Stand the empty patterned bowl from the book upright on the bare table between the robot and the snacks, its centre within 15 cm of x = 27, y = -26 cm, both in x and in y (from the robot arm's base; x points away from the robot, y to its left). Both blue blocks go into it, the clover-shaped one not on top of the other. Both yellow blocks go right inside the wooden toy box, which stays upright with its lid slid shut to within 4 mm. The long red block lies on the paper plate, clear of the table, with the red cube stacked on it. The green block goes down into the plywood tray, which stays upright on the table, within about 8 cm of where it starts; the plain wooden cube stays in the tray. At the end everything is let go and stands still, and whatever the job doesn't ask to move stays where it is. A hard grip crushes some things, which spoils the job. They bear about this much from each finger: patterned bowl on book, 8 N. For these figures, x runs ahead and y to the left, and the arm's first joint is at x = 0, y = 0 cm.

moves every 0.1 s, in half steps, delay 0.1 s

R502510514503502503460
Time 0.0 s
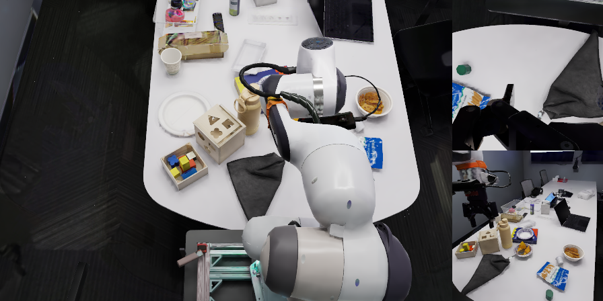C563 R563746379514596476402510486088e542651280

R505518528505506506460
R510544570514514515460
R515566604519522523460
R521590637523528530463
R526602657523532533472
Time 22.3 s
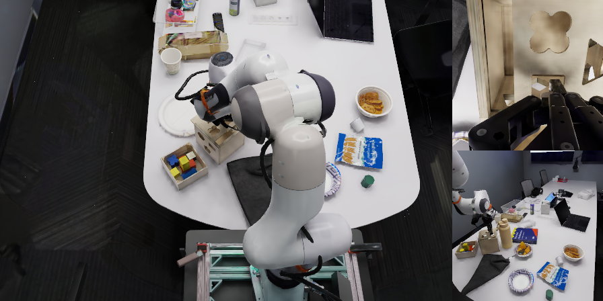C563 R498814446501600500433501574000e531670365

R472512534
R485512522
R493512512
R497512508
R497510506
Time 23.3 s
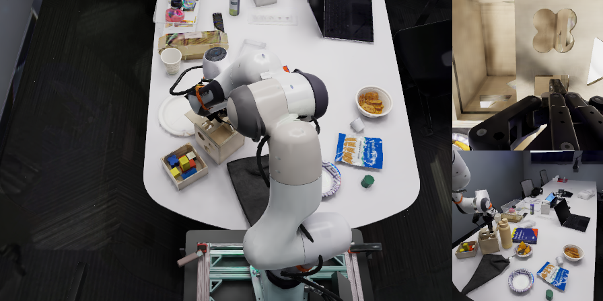C563 R495816450501600499433501575000e529674368

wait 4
R502486493
R506476486
R506448486497500500500
R506422486
R497412470496490498500
R487412457496480498500
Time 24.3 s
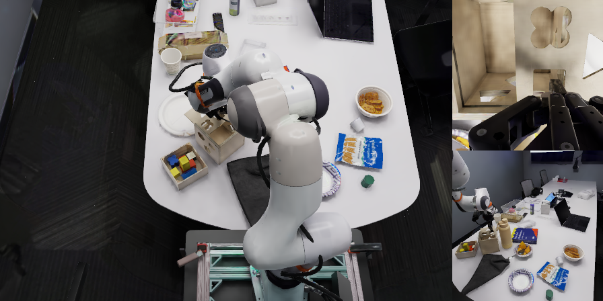C563 R495809451501600500434501575000e529672365

R467432427496452501500
R454454401496428501500
R446474384496410501540
R446484381497402500540
R450490385499396499540
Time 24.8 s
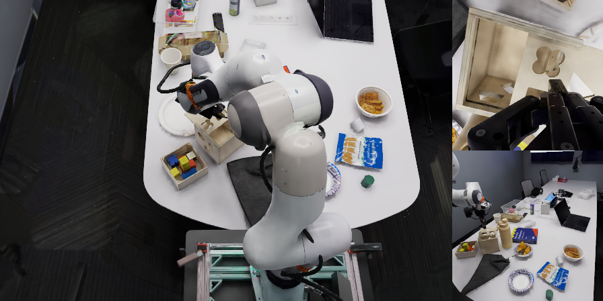C563 R483802439500600497410501544011e529665358

R451494392503394500540
R452500397504392502536
R452502399504392502527
R454508401504394502518
R454514404504396502510
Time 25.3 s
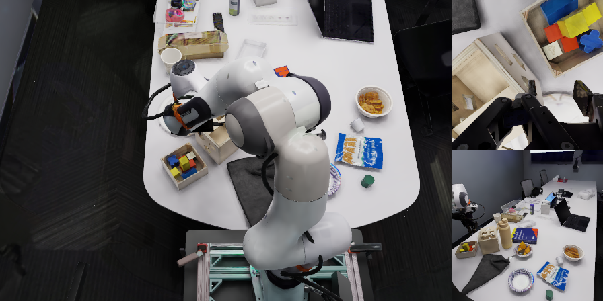C563 R470804420501600496402501482054e527662354

R462526418504414502500
R470538432506430503500
R482558451506454503500
R488574464504472502500
R498570477503482503500
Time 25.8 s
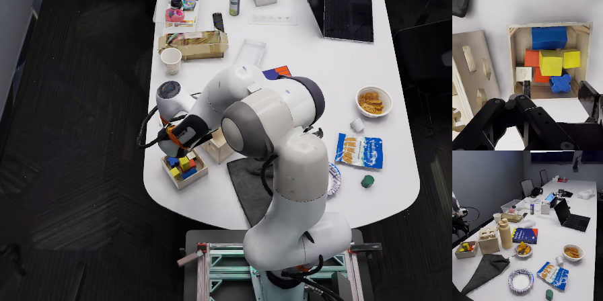C563 R463810408503600497415501447055e524663354

R503560486503490503500
R504536493503494503500
R503518497504496502500
R500504500506496503500
R499498501506496503500
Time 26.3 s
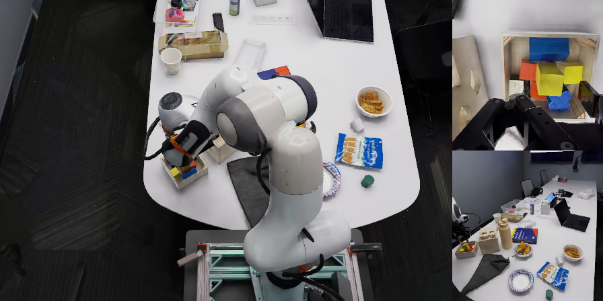C563 R464818406502600496417500444055e522667358

R499498501506496503500
R500498500504496502500
hold
R503500497
R504500496
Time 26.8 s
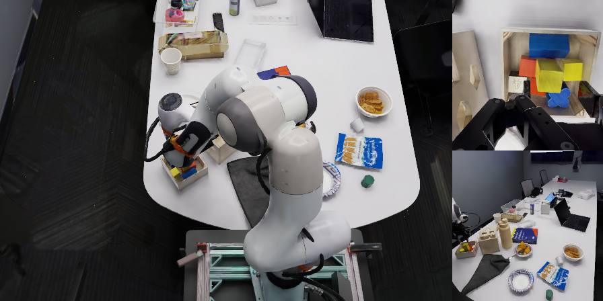C563 R463818406502600498418500443055e522667358

R504498499
R504498499
R503496500
R503496500
R501502507503506500494
R498506513504512502494
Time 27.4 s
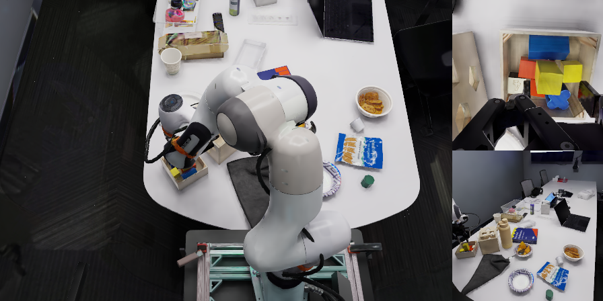C563 R463818406501600498418500443055e522667359

R498516510506510503495
R496528504506506503500
R494534497
R492538491
R492530494
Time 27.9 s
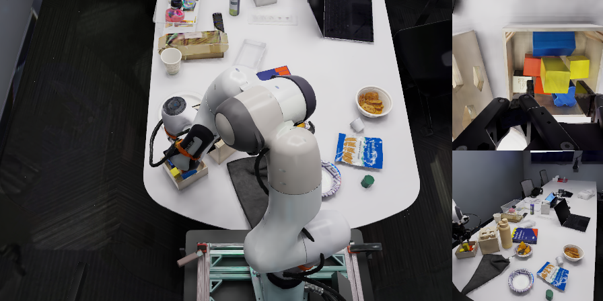C563 R464821407500600502415501447049e522668359

R492522497
R492516500
R491512503
R491512503
R491510503
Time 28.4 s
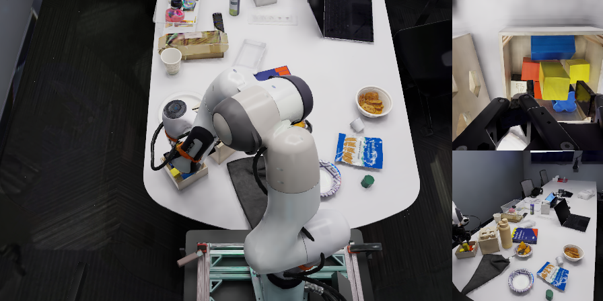C563 R464822406500600501415500447049e521669360

R493508504
R494506505
R497504506
R498502504
hold
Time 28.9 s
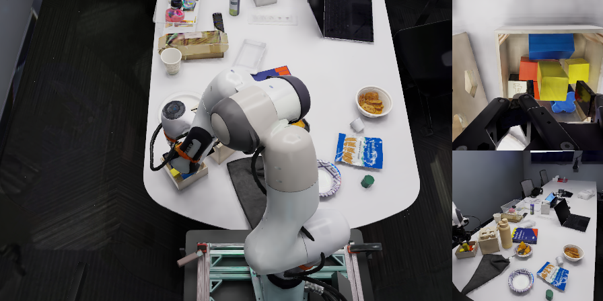C563 R463824407500600501415500447049e520670361

hold
hold
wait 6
R501498499500500500460
R501498499500500500460
R506484495499500499460
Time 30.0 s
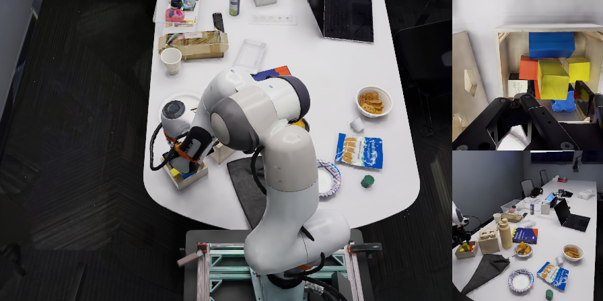C563 R463824407499600501415500447038e520670361

R507472490499500499463
R509444489494500497471
R509418489493500496472
R524380497493500496472
R538352505494498497490
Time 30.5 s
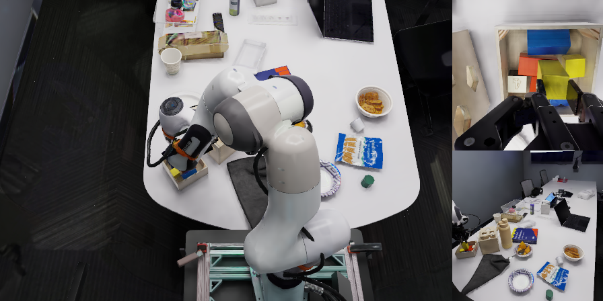C563 R462817408500600500415500448029e523666357

R575342528497494497490
R607344545499492499490
R637370561499490499490
R649394569497488500490
R638424565496488501490
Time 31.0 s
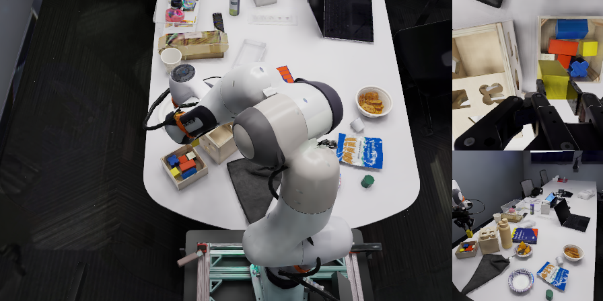C563 R479791421501600502416502445029e532656345

R621446559496488501490
R592468545494488503490
R570484536496490504490
R542510518496492504490
R525534506494494505490
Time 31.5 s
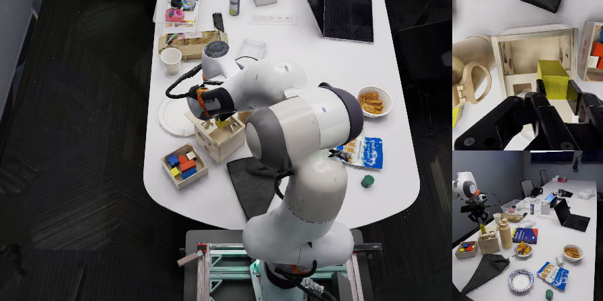C563 R499786432502600502419503441029e537653342

R510542496494496505490
R503546494496496504490
R500534497498496504490
R499520501
R499510501
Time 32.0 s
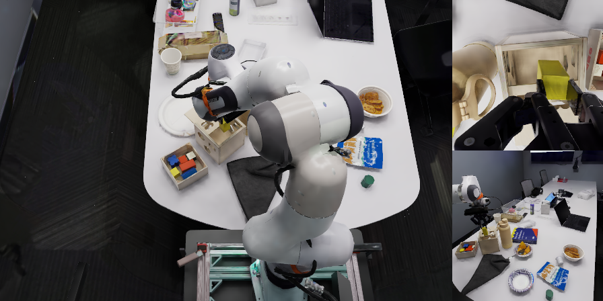C563 R500792431501600499419501441029e538655345

R500504503
R500504503
R500504503
R501504501
hold
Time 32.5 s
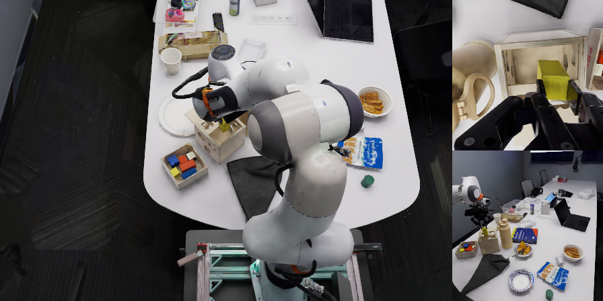C563 R500792431501600500420501440029e538655345

hold
hold
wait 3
R498516504
R500532508503500503490
R501562510
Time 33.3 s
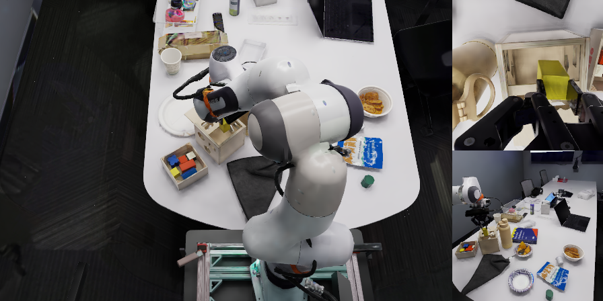C563 R500793431500600501420500440029e539656347

R503586509504498502490
R501604507
R496610504503502500490
R491610503
R490606504503504500490
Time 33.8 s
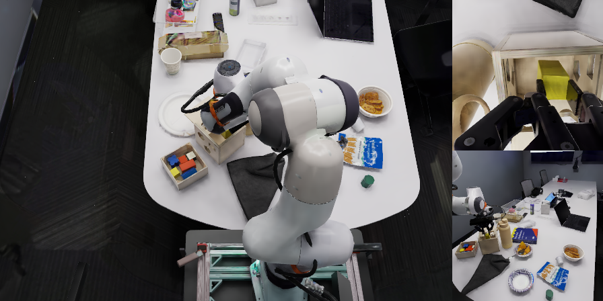C563 R502810432498600503422500438029e539662357

R488590508
R490574512
R491552511
R494536508
R494518508
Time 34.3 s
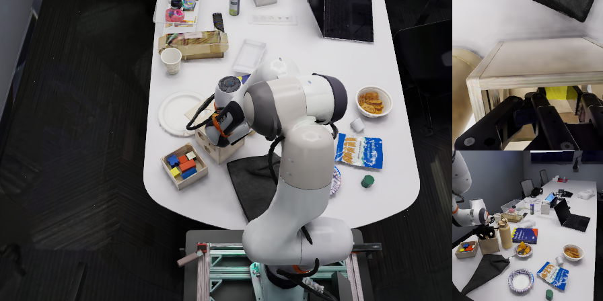C563 R501824431497600503422500438029e537670365

R495508510
R494500511
R494500511
R495500510
R495500510
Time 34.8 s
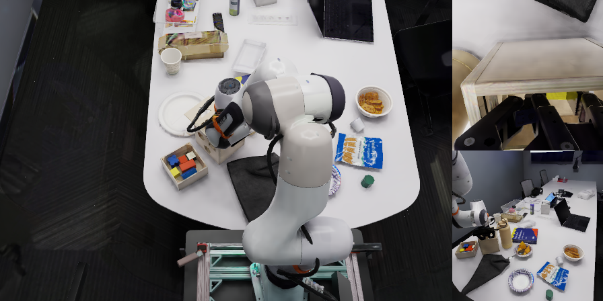C563 R501825431497600503421500438029e537671366

R496500507
R498502504
hold
hold
hold
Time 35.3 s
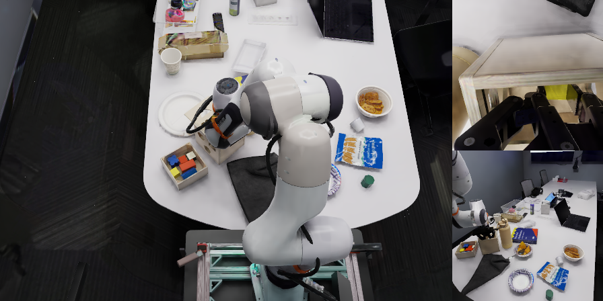C563 R500825432498600504420501439029e536671366

hold
hold
hold
R500498497499500499514
R500498497499500499508
R500498497499500499508
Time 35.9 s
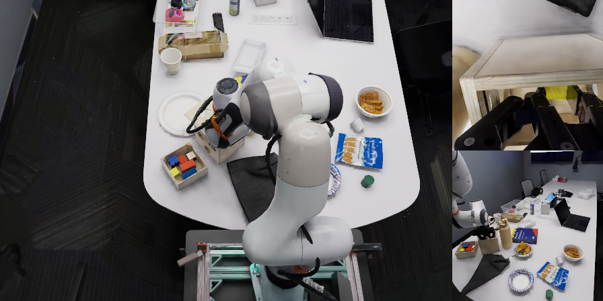C563 R500825432498600504420501439034e536672367

hold
hold
hold
hold
hold
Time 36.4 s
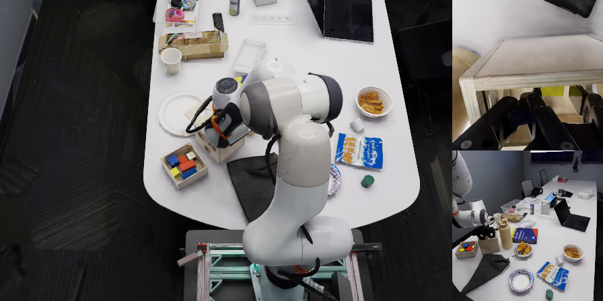C563 R500825432499600504420501439037e536671366

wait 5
R500486494
R502474487497500500500
R502438487496500498500
R500406486493500498500
R500382486492500500500
R502372484492500500500
R491392473493498501500
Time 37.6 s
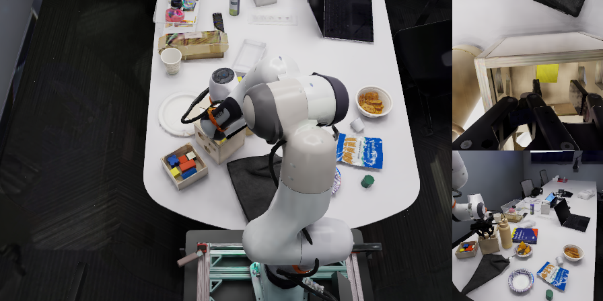C563 R500811432502600500420502440037e537665359

R482414460494498503500
R446456425494500503500
R417486397493502501500
R391516375494506500540
R374534363494508500540
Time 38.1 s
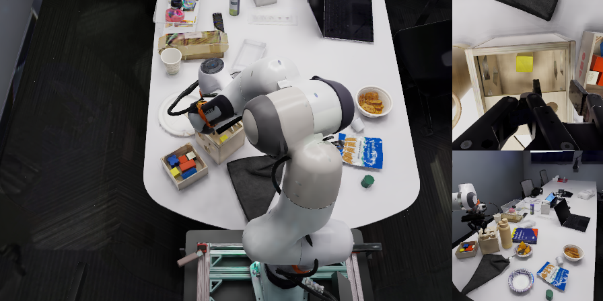C563 R489802422504600498420501441039e534659350

R377552371496508498538
R385568386497508500529
R413592425500506503521
R435616457501504504513
R462624483500504506500
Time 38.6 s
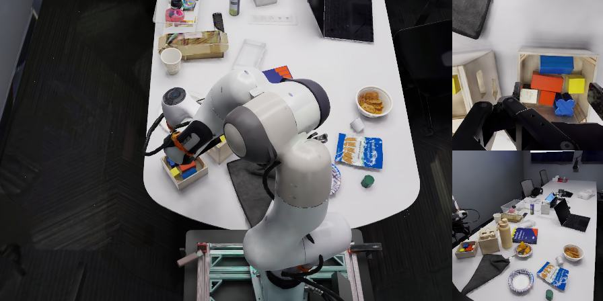C563 R470812401507600495418503443077e525661351

R475624499500502506500
R483600505498502507500
R486578508501502507500
R486550508501502507500
R486528508503500506500
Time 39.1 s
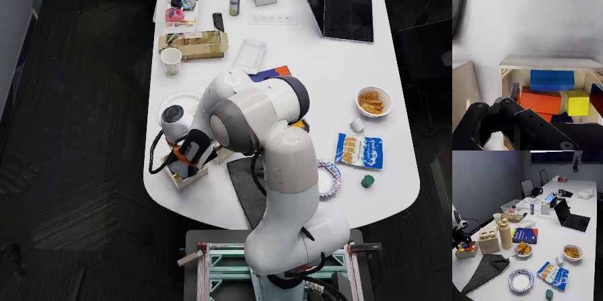C563 R469828399507600494417503444077e519669360

R487516507503500506500
R487510507503500506500
R489512505501500507500
R490512504501500507500
R491512503
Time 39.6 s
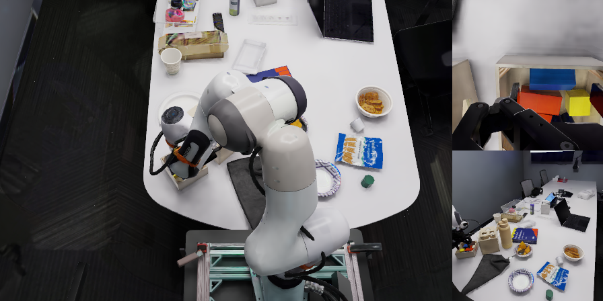C563 R467828400506600495417502445077e518671361

R496510501
R497506500
hold
hold
hold
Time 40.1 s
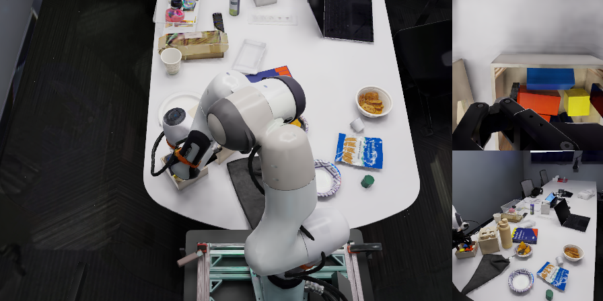C563 R467830400504600495417501445077e518672362

hold
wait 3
R500510503501500501494
R498520507506500503494
R498534507507500504495
R499546501507502504500
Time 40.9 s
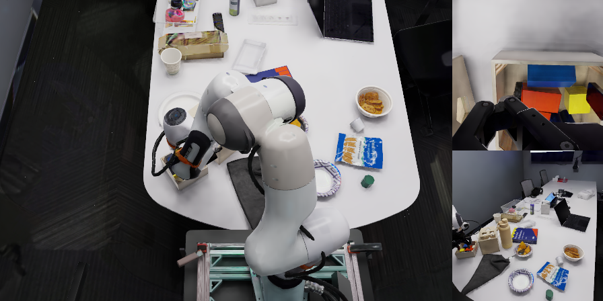C563 R467831401503600497418500443071e517673362

R497548497506504503500
R496546496506504503500
R494536497504504502500
R496530498
R496520501
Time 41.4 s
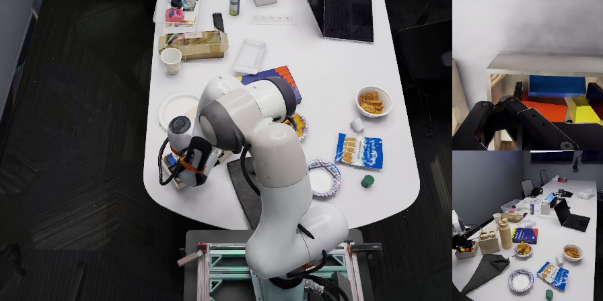C563 R467838400501600499418500443071e513677365

R496512501
R496506501
R496502501
hold
hold
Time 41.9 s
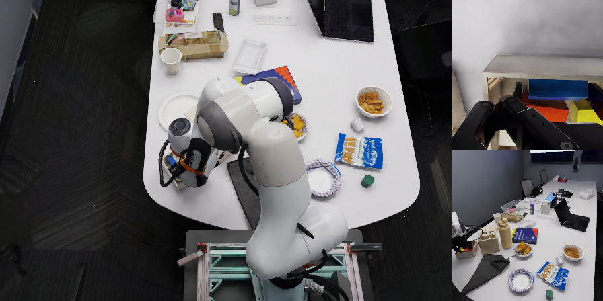C563 R467839400501600499418500443071e512678365

hold
hold
hold
hold
hold
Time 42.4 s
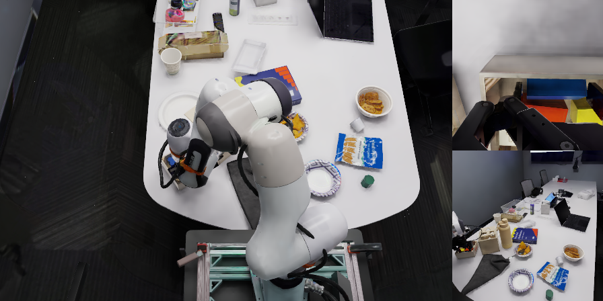C563 R466840400501600500417501445071e512679365

hold
R500500500501500501460
R500500500501500501460
R503484497497500500460
R504468493494500497460
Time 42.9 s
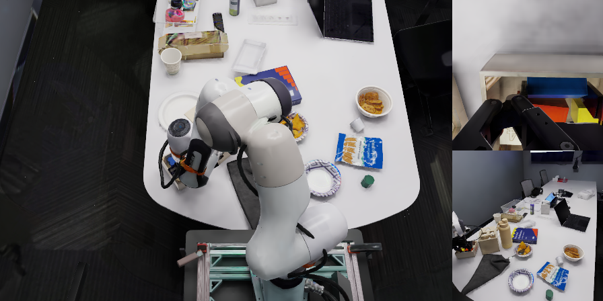C563 R466840401500600501417501445059e512678365

R504440493492500494460
R507414496489500491460
R509390497488498490490
R511378498488498490490
R536370491488500493490
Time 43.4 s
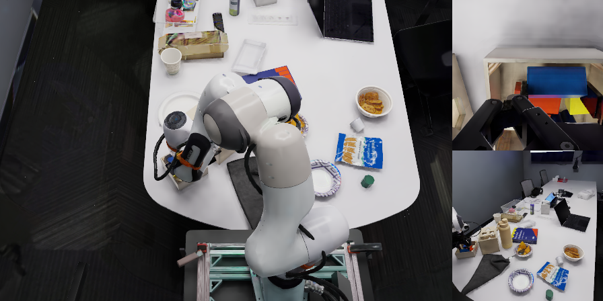C563 R465830402503600497416501446059e518672362

R559366484487504495490
R614378475483512497490
R660392466479520498490
R697418461475526499490
R711440456472530499490
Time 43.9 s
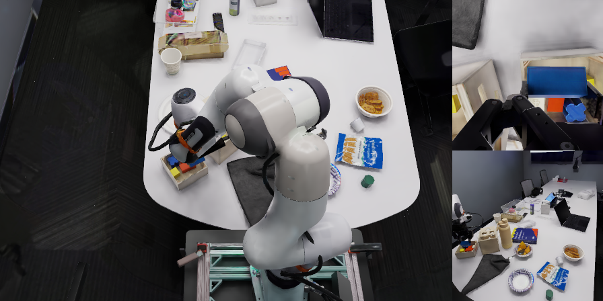C563 R481812404502599488411497455059e530661352

R711460453469532499490
R701472451467534500490
R695478454467534500490
R690480457469534502490
R687480459469534502490
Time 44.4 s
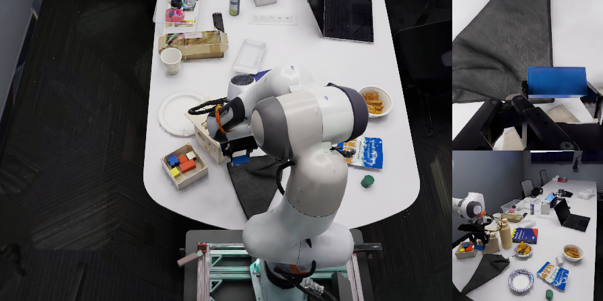C563 R521809400500596471402494479059e542655346

R682480461466534502490
R677480466466534502490
R673482475466534499490
R675496482466530499490
R676510483465528497490
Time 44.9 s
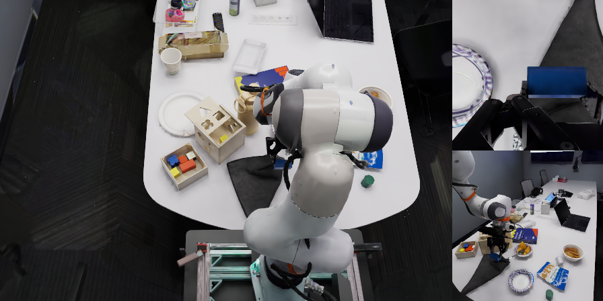C563 R558807395495589456400496505059e553658348

R665536486466526499490
R655558490469522499490
R613590495476514503490
R579612500481508504490
R545622501487502507490
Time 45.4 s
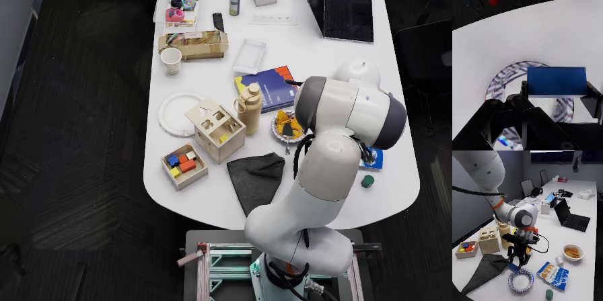C563 R588818393491583445402503520059e564668359

R527624505491498508490
R511612506496498507490
R503598503498498507490
R499572501500498506490
R496550501500498506490
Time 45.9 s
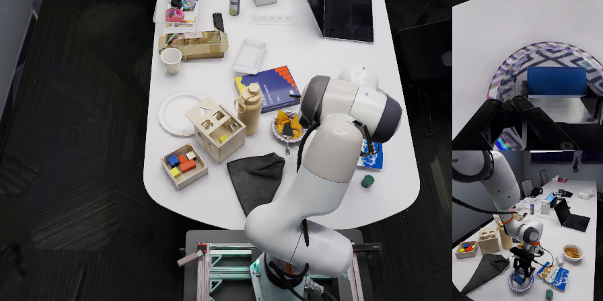C563 R591838392490580441402503520059e570683370

R497526503
R497510506
R497500506
R496496504
R494496500
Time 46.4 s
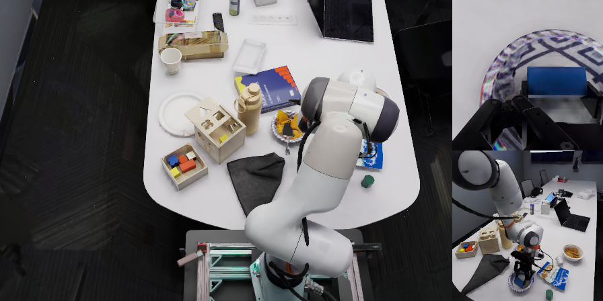C563 R591842393490580441402503520059e571687373

R493496498
R493496498
R493496498
R493496498
R493496498
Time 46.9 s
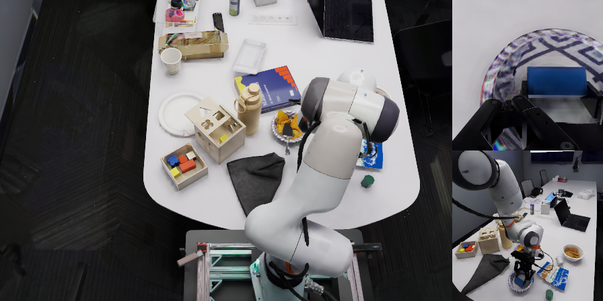C563 R591842393490580442402502519059e572687372

R493496498
R493496498
R496496498
R496496498
R496496498
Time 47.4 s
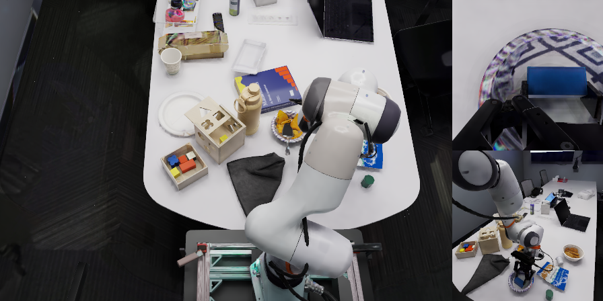C563 R591842393489580442402501519059e572687372

R497496500
R497496500
hold
hold
R499496501500500500514
R499496501500500500510
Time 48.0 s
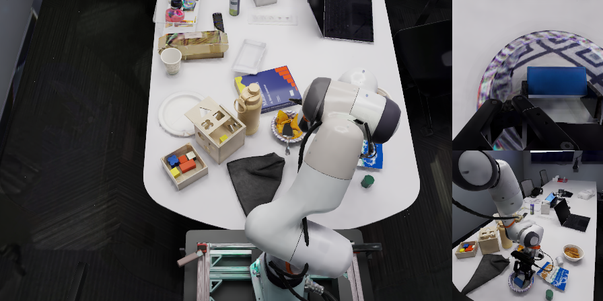C563 R590842392489580441402500519059e572687372

R500496500500500500510
R501498501500500500505
R499486496
R495474491497500503500
R490436490
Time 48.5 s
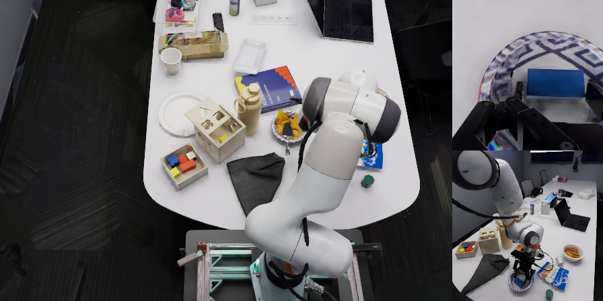C563 R590840392488580441402500520070e571685371

R486402491496500504500
R454370491501496504500
R424350492508492503500
R377366483515486505500
R344386476521480505500
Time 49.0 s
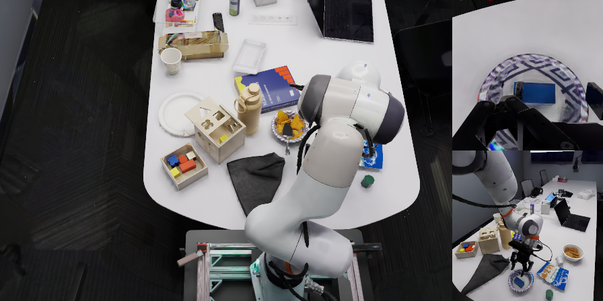C563 R582821394486580441402496517070e566673363

R320424469527476505486
R313456467532472505486
R313484470534472504488
R316496473535472503500
R318502481535472503500
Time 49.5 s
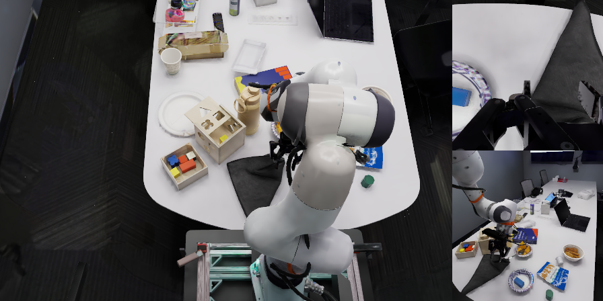C563 R546810391490587452401488499055e551658350

R319502491535472503500
R320502501537472501500
R320502512537474501500
R318502522535474500500
R316502532534474501500
